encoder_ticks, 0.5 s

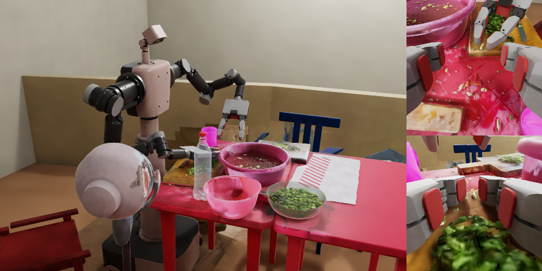R joints -109 103 -132 109 27 -41 128, 390 94 47, 41 88 -25, 91 -42 -1, 27. L joints -116 -57 109 -99 -88 83 55, 409 191 107, 7 -82 -57, -100 -8 -2, 105. Camera 957 -1736 844, -32 88 -34, 94 35 0
807,3225,543,3289,2359,1581,3508,27,723,1398,3285,919,1042,2987,2676,105

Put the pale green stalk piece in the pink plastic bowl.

814,3226,544,3280,2356,1583,3510,26,723,1398,3285,919,1042,2987,2676,106
